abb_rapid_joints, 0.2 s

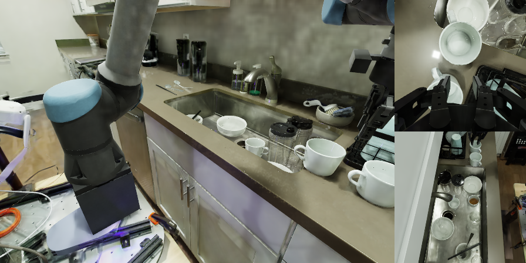R joints -235 -64 87 -114 -85 196, 504 -443 151, 8 4 -100, 94 32 9, 35. Camera -41 -499 362, 54 68 -50, 78 -63 0
MoveAbsJ [-234.7,-63.6,87.0,-114.2,-85.0,196.4], vmax, fine, tool0;
g_MoveTo 35.3;

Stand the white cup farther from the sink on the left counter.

MoveAbsJ [-242.4,-58.4,83.9,-116.0,-84.2,187.9], vmax, fine, tool0;
g_MoveTo 35.8;
